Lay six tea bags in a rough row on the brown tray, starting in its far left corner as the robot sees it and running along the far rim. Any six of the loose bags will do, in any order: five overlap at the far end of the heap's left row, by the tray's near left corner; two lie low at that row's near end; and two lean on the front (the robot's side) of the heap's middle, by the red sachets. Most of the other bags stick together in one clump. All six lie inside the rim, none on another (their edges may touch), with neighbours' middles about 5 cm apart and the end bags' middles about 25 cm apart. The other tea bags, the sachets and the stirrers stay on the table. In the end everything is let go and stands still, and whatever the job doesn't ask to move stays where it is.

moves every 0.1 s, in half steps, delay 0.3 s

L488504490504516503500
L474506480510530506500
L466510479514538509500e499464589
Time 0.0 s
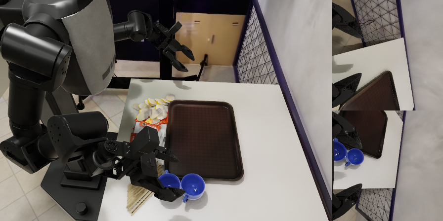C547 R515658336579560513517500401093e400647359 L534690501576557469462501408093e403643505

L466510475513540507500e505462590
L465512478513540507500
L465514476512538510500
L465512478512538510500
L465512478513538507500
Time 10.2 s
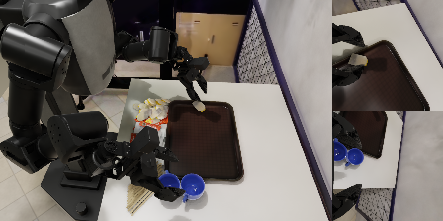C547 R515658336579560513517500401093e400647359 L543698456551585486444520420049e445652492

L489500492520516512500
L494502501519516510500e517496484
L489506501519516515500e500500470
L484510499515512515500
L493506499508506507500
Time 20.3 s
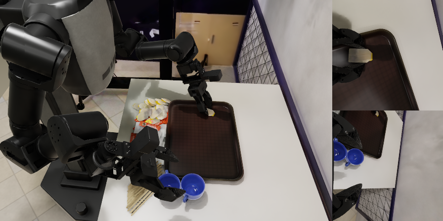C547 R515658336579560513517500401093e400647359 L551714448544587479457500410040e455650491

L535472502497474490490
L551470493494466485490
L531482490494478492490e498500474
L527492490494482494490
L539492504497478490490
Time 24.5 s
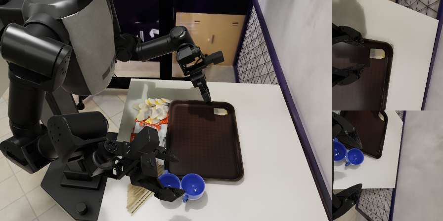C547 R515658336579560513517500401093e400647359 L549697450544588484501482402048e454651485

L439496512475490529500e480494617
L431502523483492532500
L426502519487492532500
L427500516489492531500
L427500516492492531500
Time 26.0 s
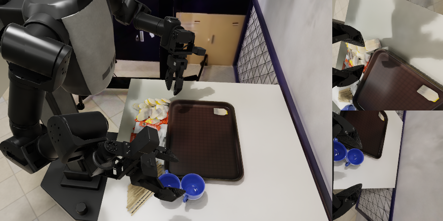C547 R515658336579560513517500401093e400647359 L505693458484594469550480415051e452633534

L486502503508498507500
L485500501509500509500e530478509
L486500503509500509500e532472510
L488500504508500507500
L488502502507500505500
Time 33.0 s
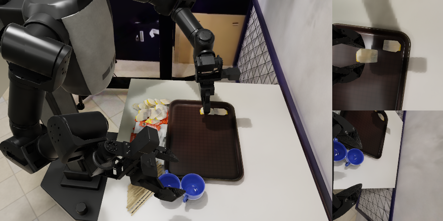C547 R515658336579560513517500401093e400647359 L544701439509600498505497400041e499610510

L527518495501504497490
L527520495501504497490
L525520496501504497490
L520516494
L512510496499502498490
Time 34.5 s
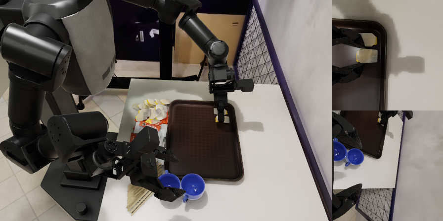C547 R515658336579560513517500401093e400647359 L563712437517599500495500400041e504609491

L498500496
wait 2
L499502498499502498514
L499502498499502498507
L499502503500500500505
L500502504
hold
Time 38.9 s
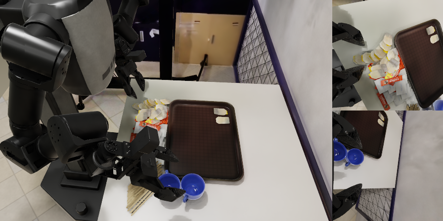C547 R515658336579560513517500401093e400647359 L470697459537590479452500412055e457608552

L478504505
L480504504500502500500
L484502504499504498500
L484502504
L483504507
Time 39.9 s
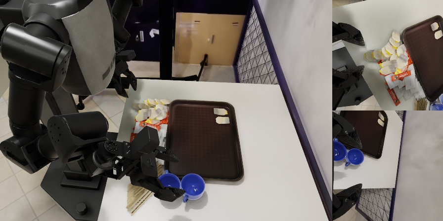C547 R515658336579560513517500401093e400647359 L460698461537590477448500415055e453607553

L505522497499502498500
L510544493500504500500
L511552490
L517542489499504498500
L515532490
L514526493
L513520491
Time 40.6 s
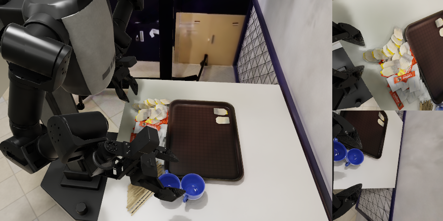C547 R515658336579560513517500401093e400647359 L460706461536590476446500416055e454611551

L511516492
L509514491
L507510492
L508510494
L508512494
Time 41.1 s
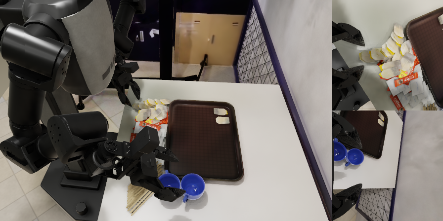C547 R515658336579560513517500401093e400647359 L463712459537590476445500416055e455614549

L508512494
L505506493
L503502494
L502500495
L503500496
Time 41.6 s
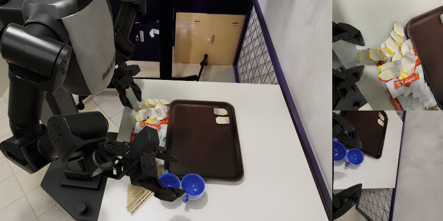C547 R515658336579560513517500401093e400647359 L464715459537590476445500416055e456616548

L503498496
L503498496
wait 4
L500500500500500500475
L500500500500500500475
L500500500500500500479
L499504503501500502490
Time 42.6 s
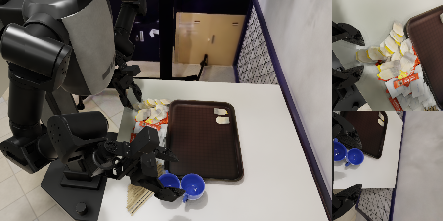C547 R515658336579560513517500401093e400647359 L464715458537590476446500416053e456616548

L499504503501500502491
L499504503500502500491
L486502512
L471502522
L453492531
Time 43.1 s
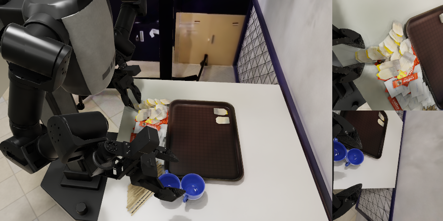C547 R515658336579560513517500401093e400647359 L464715458537590475446499416040e456616548

L444484536
L464460526
L483442516
L505430502
L510432502
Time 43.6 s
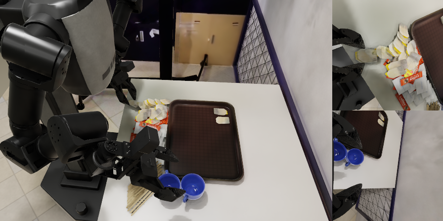C547 R515658336579560513517500401093e400647359 L457712463537589475445500417040e452612551

L509458500
L507484501
L504498503
hold
hold
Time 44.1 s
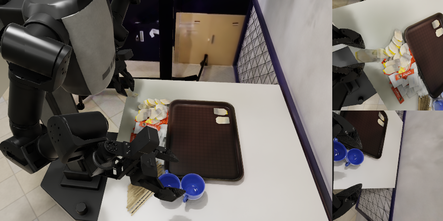C547 R515658336579560513517500401093e400647359 L457699463537590475445499417040e451604555

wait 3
L525496491501496502490
L551492480502492504490
L574486468499492498490
L574486465499492498490
L572490469500492500490
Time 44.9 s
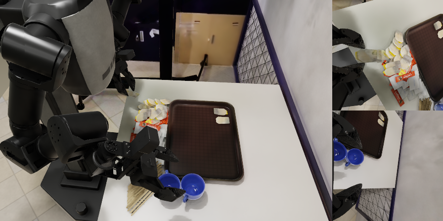C547 R515658336579560513517500401093e400647359 L459699464535591477447500415040e452604555

L574490468499492498490
L574492470499492498490
L572494469499492498490
L574494468499492498490
L571496467500490500490
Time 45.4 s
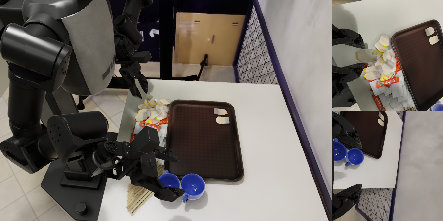C547 R515658336579560513517500401093e400647359 L476697457536591481454499411040e461609549

L572496469500490500490e531526468
L571498467500492500490e528524467
L569500468500492500490
L568500466500490500490
L569500468500490500490
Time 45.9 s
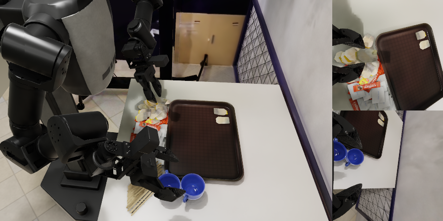C547 R515658336579560513517500401093e400647359 L491696451536592484460499408040e470613543

L568502466498492501490
L569502468500492500490
L569504468501490502490
L568504466501490502490
L568504466500490500490
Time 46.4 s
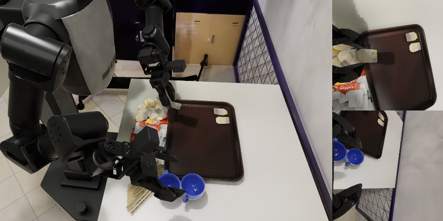C547 R515658336579560513517500401093e400647359 L508697443536593487468499405040e479617533

L566504467500492500490
L565506468501492502490
L566506467499490503490
L566506467499490503490
L567508469500492500490
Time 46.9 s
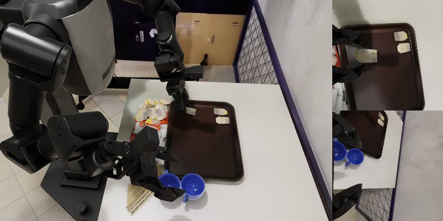C547 R515658336579560513517500401093e400647359 L524698436535593491476500403040e486619523

L567510469500492500490
L565514473501492502490
L565516473501490502490
L564520475501490502490
L559522478499492503490
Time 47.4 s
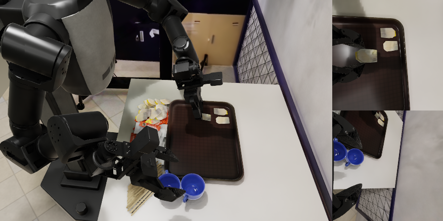C547 R515658336579560513517500401093e400647359 L541701429534594494484500401040e493619511

L538516487
L528518494
L526522493501498502490
L526522498
L520518494502498499490
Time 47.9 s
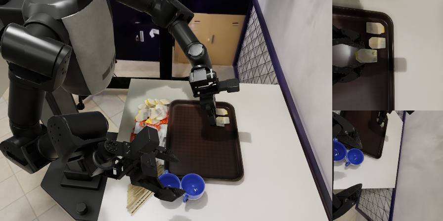C547 R515658336579560513517500401093e400647359 L554705425533594496490499400040e498618499

L512514496
L507512496
L509512500500498500490
L509514500
L508514498
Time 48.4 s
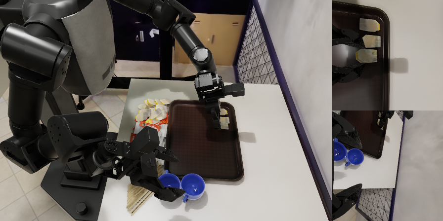C547 R515658336579560513517500401093e400647359 L559709424533594498492500400040e499618493

L508514498
L508510498
L504506498
hold
L498502496
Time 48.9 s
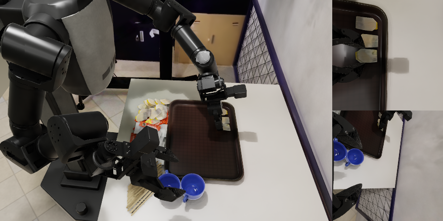C547 R515658336579560513517500401093e400647359 L561712424533595498494500400040e499618491

L498502496
hold
hold
hold
L500500500500500500514
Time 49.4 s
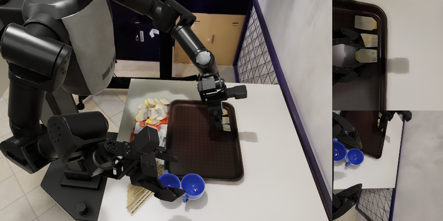C547 R515658336579560513517500401093e400647359 L562712424533594498493500400040e499618490

L500500500500500500508
L500500500500500500506
hold
hold
hold
L489478501
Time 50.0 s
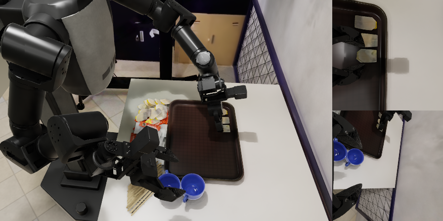C547 R515658336579560513517500401093e400647359 L562712424533594498493500400047e499618491

L480456504
L463448508497502499500
L453454514497504499500
L439468521497506499500
L435474523498508496500
L433482527498510496509
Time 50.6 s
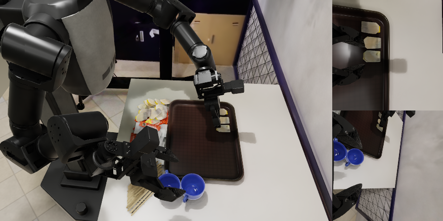C547 R515658336579560513517500401093e400647359 L557704425533594498492501400047e498617497

L431484528499510498509
L431490532499510498507
L430492530498510496500
L428496531499510498500
L428498531499510498500
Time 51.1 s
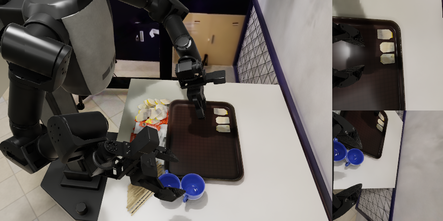C547 R515658336579560513517500401093e400647359 L542699430535593494485500401053e493619511

L428498531498510496500
L426498532499512498500
L426498530499512498500
L430496530500510496500
L426498530499510498500
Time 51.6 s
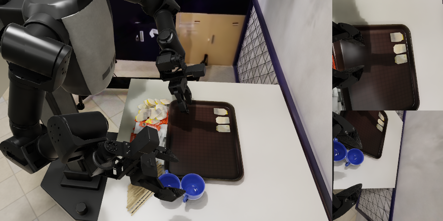C547 R515658336579560513517500401093e400647359 L526697437538592489476499403055e486619525

L424500531499510498500
L426500532499510498500
L424500531500510500500
L426500530499510498500
L426502530499510498500e448490539
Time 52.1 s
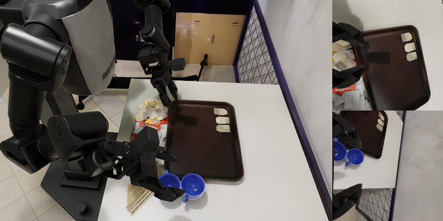C547 R515658336579560513517500401093e400647359 L508696444541590484465499406055e476616537

L422504532500510500500
L426502530499510498500
L426504530499510498500
L424508531500510500500
L450506522
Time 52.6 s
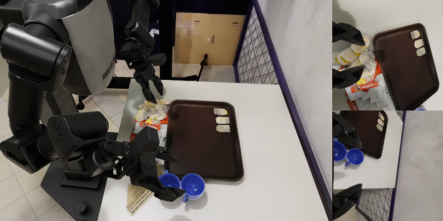C547 R515658336579560513517500401093e400647359 L491695451542588479456500410055e465613546

L456506519501504502500
L459504517499506498500
L451508519
L467506515
L474506511500502500500
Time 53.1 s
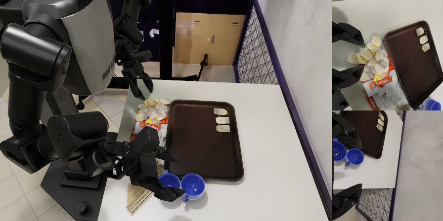C547 R515658336579560513517500401093e400647359 L478696456543587475450500413055e457609551

L478504509500504500500
L474506511
L482504509500502500500
L482504509
L482504509
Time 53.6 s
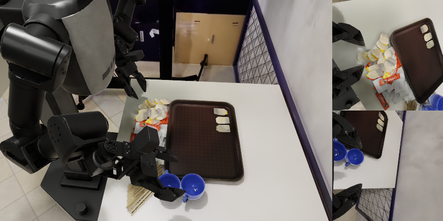C547 R515658336579560513517500401093e400647359 L471698458542587474448500415055e454607553

L482504509500502500500
L486504507
L490504507
L496502505
L500500504
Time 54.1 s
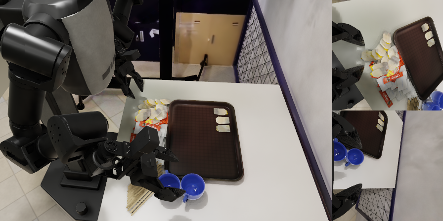C547 R515658336579560513517500401093e400647359 L468698459542586473446500416055e452606554

L500500504
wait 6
L504522498500504500500
L509544495
L515552494502506499500
L517544489
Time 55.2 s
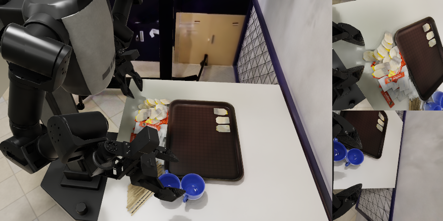C547 R515658336579560513517500401093e400647359 L467699460542587473445500416055e451606554

L516532492
L513526491
L511522492
L511518492
L510514493500502500500
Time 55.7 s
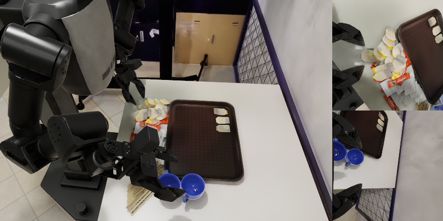C547 R515658336579560513517500401093e400647359 L469709459540587472443500418055e453611552

L509510495
L509510495
L510512493
L510512493
L508506494
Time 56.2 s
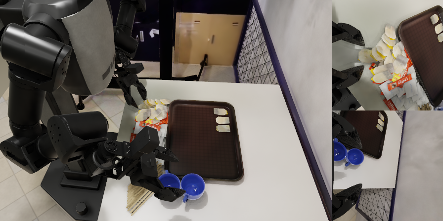C547 R515658336579560513517500401093e400647359 L470713458540587472442500418055e454613550

L505502497
L505500497
L505500497
L504500498
L504500498
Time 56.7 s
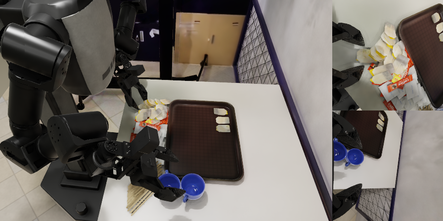C547 R515658336579560513517500401093e400647359 L471715457540587472442500418055e455615549

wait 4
L500498500499500498475
L500500500499500498475
L496502502500500500479
L496502505501500502490
L497502504501500502490
L497502504501500502491
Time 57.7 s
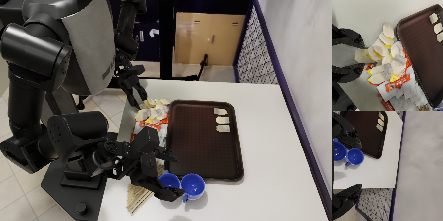C547 R515658336579560513517500401093e400647359 L472715457541586471442500418040e455615549

L485502510
L474500516
L456500523
L448498525
L450484526
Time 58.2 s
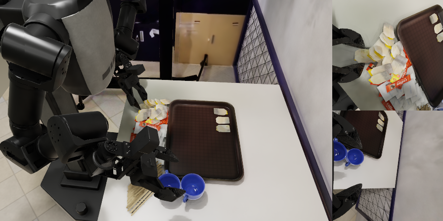C547 R515658336579560513517500401093e400647359 L471714457541586471442500418040e454614550

L459468521
L482450509
L496440502
L510436497
L515438494
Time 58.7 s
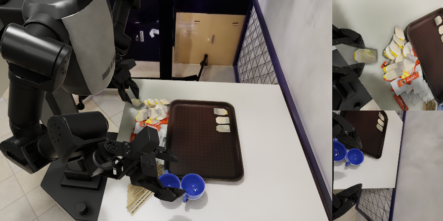C547 R515658336579560513517500401093e400647359 L461711464540587472442500419040e450609553

L515460494
L511482494
L505494497
L505494497
L505496497
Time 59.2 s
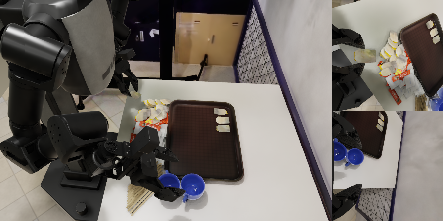C547 R515658336579560513517500401093e400647359 L461700464540587472442500418040e449602556

L505496497
L505496497
L504496498
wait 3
L525496487499496498490
L550490474500494500490
L565486461500492500490
L569484459499492498490
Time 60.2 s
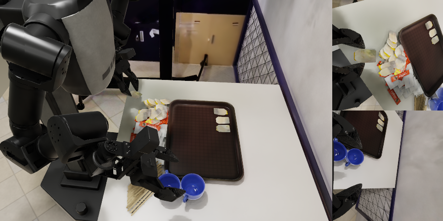C547 R515658336579560513517500401093e400647359 L463699463540587472443500418040e449602556

L566488458497492499490
L568492462499490498490
L568492462499490498490
L564494459498492501490
L566496458500492500490
